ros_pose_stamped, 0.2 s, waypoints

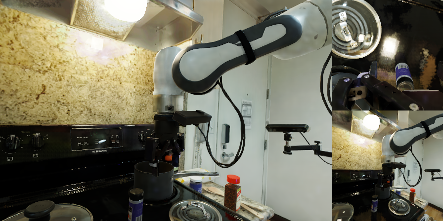R 565 77 248, 0 -5 -100, 19 98 -5, 88. Camera 344 513 418, 47 -88 1, -88 -47 5
pose: {position: {x: 0.5652, y: 0.0766, z: 0.2482}, orientation: {x: 0.097, y: 0.995, z: -0.024, w: 0.001}}
gripper: {position: 0.0875}

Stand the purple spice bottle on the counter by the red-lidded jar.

pose: {position: {x: 0.6319, y: 0.0702, z: 0.2445}, orientation: {x: 0.093, y: 0.995, z: -0.015, w: 0.034}}
